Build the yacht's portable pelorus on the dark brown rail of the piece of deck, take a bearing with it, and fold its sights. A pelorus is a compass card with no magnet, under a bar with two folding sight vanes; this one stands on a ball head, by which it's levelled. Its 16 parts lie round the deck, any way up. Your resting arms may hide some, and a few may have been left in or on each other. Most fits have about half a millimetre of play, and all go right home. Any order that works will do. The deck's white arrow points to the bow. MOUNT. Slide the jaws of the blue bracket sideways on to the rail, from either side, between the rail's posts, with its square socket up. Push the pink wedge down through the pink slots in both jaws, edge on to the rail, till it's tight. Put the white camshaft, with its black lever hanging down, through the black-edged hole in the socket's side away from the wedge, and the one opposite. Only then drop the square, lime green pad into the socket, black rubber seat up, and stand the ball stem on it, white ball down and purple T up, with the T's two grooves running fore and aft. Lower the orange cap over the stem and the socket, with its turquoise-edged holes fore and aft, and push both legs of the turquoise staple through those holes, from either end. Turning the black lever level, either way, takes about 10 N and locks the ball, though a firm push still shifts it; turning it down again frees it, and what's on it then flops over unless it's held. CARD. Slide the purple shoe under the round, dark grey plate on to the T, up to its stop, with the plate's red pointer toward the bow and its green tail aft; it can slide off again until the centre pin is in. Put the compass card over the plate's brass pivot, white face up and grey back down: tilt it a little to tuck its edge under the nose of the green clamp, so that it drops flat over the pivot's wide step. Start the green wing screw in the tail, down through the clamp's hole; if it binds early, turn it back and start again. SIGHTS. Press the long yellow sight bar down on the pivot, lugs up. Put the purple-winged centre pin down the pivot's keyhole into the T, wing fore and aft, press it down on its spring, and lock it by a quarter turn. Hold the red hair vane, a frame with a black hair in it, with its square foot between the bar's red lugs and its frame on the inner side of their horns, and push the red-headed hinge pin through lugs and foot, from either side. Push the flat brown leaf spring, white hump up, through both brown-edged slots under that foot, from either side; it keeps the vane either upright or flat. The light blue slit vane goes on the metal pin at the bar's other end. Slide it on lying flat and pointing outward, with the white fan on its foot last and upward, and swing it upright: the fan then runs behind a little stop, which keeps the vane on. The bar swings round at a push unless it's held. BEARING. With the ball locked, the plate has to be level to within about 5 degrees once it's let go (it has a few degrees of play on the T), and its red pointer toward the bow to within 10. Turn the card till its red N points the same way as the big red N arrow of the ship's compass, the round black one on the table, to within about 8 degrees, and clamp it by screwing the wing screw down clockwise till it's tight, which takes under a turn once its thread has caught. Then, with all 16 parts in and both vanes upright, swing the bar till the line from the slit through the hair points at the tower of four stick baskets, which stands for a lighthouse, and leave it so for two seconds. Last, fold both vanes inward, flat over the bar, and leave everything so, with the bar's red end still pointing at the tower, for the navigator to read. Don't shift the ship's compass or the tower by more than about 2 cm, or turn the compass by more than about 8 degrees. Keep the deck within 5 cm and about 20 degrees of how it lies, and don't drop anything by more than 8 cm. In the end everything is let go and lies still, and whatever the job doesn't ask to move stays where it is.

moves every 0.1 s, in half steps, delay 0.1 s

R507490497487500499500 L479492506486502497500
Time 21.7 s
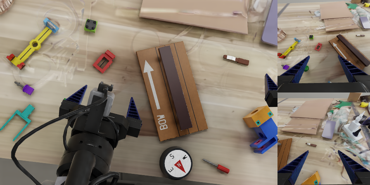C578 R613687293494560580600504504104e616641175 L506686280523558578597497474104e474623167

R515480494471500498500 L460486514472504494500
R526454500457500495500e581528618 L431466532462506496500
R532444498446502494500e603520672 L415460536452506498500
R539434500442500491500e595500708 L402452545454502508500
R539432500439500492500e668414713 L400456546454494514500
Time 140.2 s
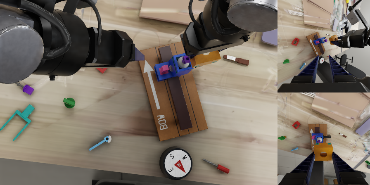C578 R552664297501600501597499526054e608595275 L516647290566573517575435488037e429580231

R487528501e490484502
R496522501
R499512498
R497504497
R497500497
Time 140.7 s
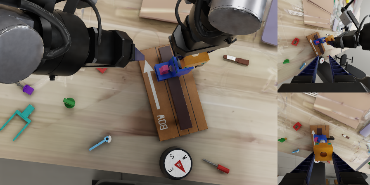C578 R549669298502600501597498525054e604594275 L516647290566573517575435488037e429580231

R497500497
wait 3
R497504497
R497510497
R498512494
R500512496
R499512498e505488502
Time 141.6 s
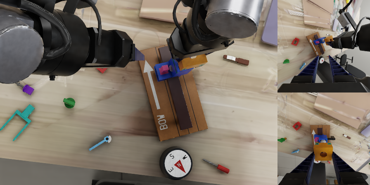C578 R548670297502600501597498525054e604595275 L516647290566573517575435488037e429580231

R500512500e503488503
R507506506
R507506506
R504510505
R504512505
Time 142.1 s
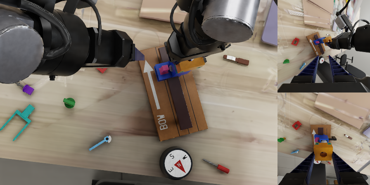C578 R548673297501600500597499526054e604594275 L516647290566573517575435488037e429580231

R503508503
R502508499
R500512500
R500514500
R500508500e503494501
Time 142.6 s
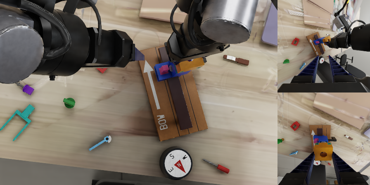C578 R548675297501600501597498526054e604595275 L516647290566573517575435488037e429580231

R503508501e504494500
R504510505
R504512505
R503508501
R500508500
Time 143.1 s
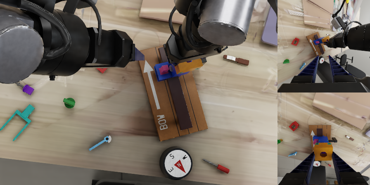C578 R548678297502600501597498525054e603595275 L516647290566573517575435488037e429580231

R501510502
R501510502
R500508500
R500506500
R503508501
